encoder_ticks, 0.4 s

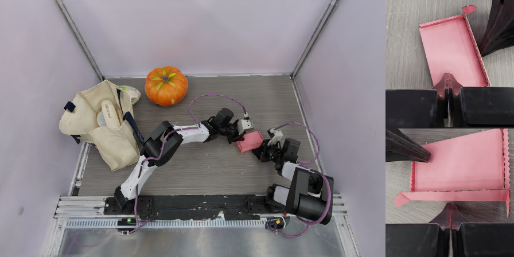R joints -18 69 9 16 -42 -8, 247 -273 21, 72 46 -52, 31 -89 -35, 0. L joints -52 134 93 9 31 18, 302 -218 45, 3 -88 -47, -100 -4 0, 0. Camera -168 12 962, 50 1 -87, -1 -100 -2
1839,2833,2152,2229,1576,1953,0,1455,3576,3105,2145,2395,2258,0

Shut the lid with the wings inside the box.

1839,2833,2152,2229,1576,1953,0,1454,3570,3104,2138,2396,2257,0
